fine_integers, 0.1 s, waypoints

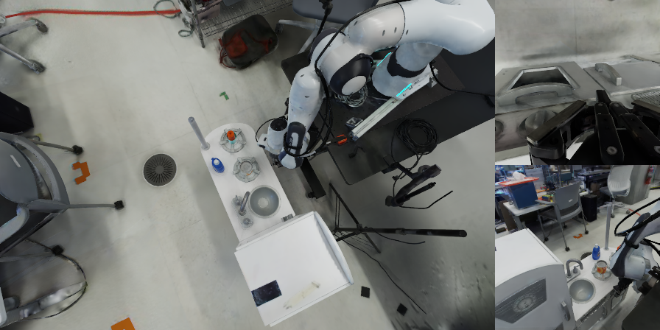R 483 67 -27, 3 23 -97, 0 97 23, 0. Camera 742 315 1256, -9 -22 -97, -93 38 0
48280,6658,-2730,52,30862,3590,0

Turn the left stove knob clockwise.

48722,6776,-2498,-421,30705,3806,20
